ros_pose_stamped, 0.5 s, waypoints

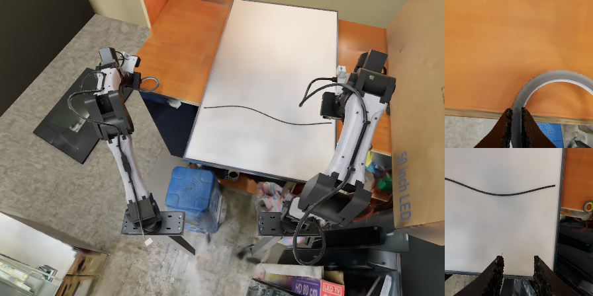R 277 -326 272, 39 -5 -92, -16 -99 -2, 29. L 601 368 48, 59 -19 -79, -24 -97 5, 11. Camera -162 -16 899, 45 1 -89, 1 -100 -1
right_pose: {position: {x: 0.2770, y: -0.3262, z: 0.2717}, orientation: {x: 0.976, y: -0.078, z: 0.202, w: 0.007}}
right_gripper: {position: 0.0289}
left_pose: {position: {x: 0.6008, y: 0.3676, z: 0.0478}, orientation: {x: 0.940, y: -0.105, z: 0.320, w: 0.064}}
left_gripper: {position: 0.0109}

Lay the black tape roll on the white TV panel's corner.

right_pose: {position: {x: 0.2933, y: -0.3704, z: 0.2365}, orientation: {x: 0.973, y: -0.131, z: 0.187, w: 0.012}}
right_gripper: {position: 0.0282}
left_pose: {position: {x: 0.5813, y: 0.3168, z: 0.1121}, orientation: {x: 0.919, y: -0.148, z: 0.361, w: 0.058}}
left_gripper: {position: 0.0000}
